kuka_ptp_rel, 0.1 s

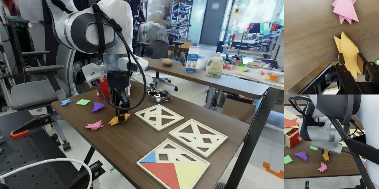R joints 16 35 -10 -126 14 160 14, 539 41 19, 0 -1 -100, 33 95 -1, 29. Camera 249 -348 318, 65 64 -41, 71 -70 4

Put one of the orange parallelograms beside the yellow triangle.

PTP_REL {A1 -0.24, A2 -0.19, A3 0.08, A4 0.09, A5 -0.02, A6 -0.72, A7 -0.19}
GRIP(0.0)
